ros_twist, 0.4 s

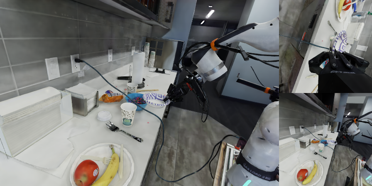R 446 -21 152, 50 52 -69, 48 50 72, 12. Camera 194 641 484, 51 -76 -40, -80 -59 11

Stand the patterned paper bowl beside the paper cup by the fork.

twist: {linear: {x: -0.020, y: 0.076, z: -0.078}, angular: {x: -0.03, y: 0.03, z: 0.04}}
gripper: {position: 0.012}
